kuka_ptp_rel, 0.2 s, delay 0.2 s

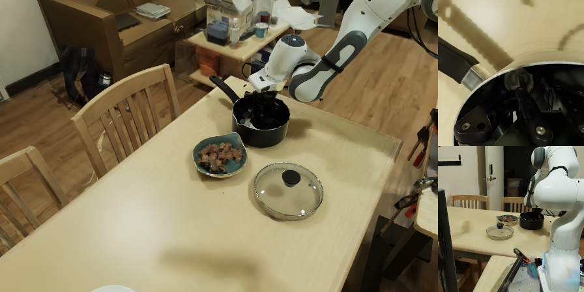R joints 10 55 -1 -94 -7 166 -92, 726 105 27, 29 -1 -96, -91 -32 -28, 26. Camera 359 1027 800, 35 -63 -69, -86 -50 2

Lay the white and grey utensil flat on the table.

PTP_REL {A1 0.04, A2 0.00, A3 -0.03, A4 0.00, A5 0.07, A6 -0.01, A7 -0.05}
